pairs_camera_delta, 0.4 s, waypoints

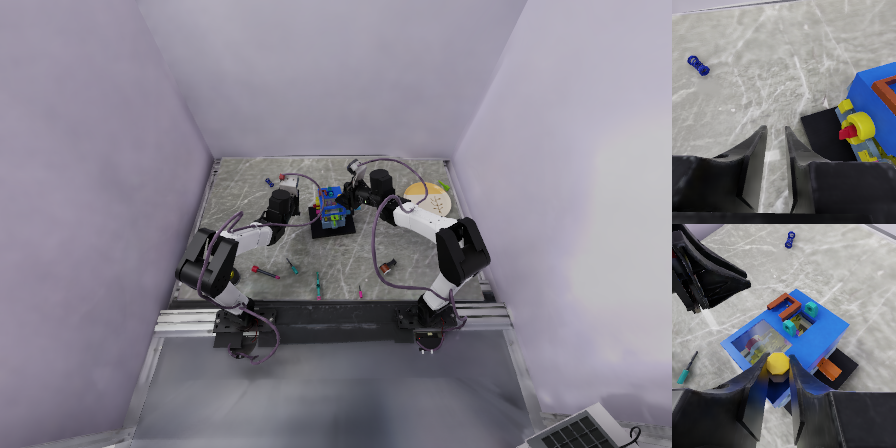R 12 -96 949, -80 -27 54, 58 -56 59, 20. L -161 -93 1005, 13 -61 78, 99 13 -6, 19. Camera 937, 2 -53 -85

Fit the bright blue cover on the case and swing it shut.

R: position x=+2 y=+13 z=+0 rotation rx=+7.3 ry=+0.0 rz=+1.7 grip=-20 | L: position x=+0 y=+0 z=+0 rotation rx=+0.1 ry=+0.0 rz=+0.0 grip=+1
